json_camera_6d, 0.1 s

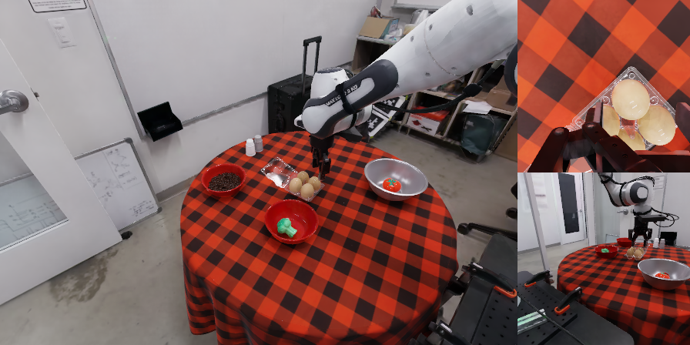R 204 -1 879, 6 78 62, 10 61 -79, 66. Camera 651, -4 -78 -63
{"arm": {"position": [0.204, -0.001, 0.879], "rotation": [0.994, -0.105, 0.043, 0.098, 0.611, -0.785], "gripper": 0.066}}

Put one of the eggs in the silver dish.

{"arm": {"position": [0.204, 0.032, 0.904], "rotation": [0.994, -0.096, 0.051, 0.099, 0.620, -0.779], "gripper": 0.067}}
